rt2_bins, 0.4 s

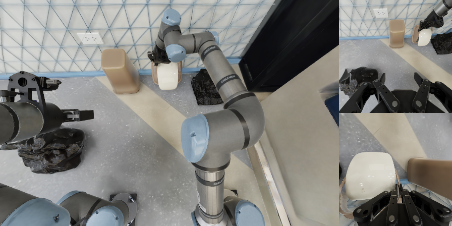R 783 90 203, 15 28 -95, -8 96 27, 10. L 363 330 411, 47 -1 -88, -1 -100 1, 88. Camera 179 39 823, 40 -3 -92, -3 -100 2

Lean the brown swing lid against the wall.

0 128 127 128 128 128 128 255 128 128 128 128 128 128 0
